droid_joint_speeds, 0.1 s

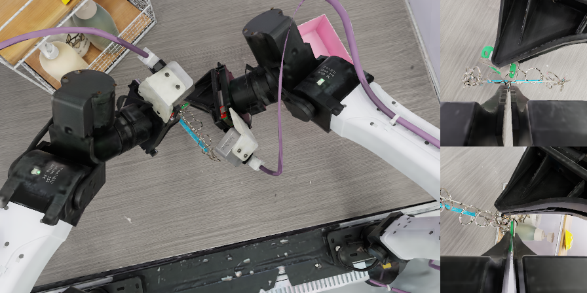R joints 30 96 75 -24 -53 -109, 330 21 231, -4 91 -42, 31 41 86, 4. L joints -31 83 70 -28 23 19, 311 52 220, 39 -69 -61, -87 -49 0, 2. Camera 141 5 764, 18 -4 -98, -22 -98 0

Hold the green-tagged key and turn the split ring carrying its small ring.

[-0.01, 0.00, 0.00, -0.01, 0.00, 0.00, 1.00, 0.01, -0.01, -0.01, 0.00, -0.01, 0.00, 1.00]
